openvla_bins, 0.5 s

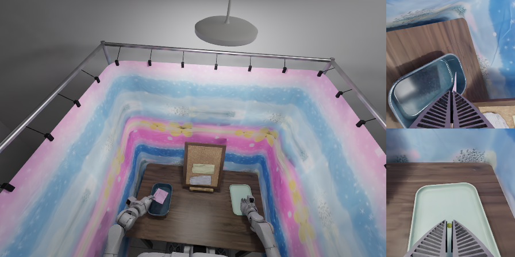R 390 553 1392, 5 0 100, 99 9 -5, 8. L -282 486 1262, 21 4 98, 43 -90 -6, 1. Camera 1460, 3 -67 -75

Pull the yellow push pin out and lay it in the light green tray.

128 128 128 128 128 128 13 121 133 132 124 124 124 0
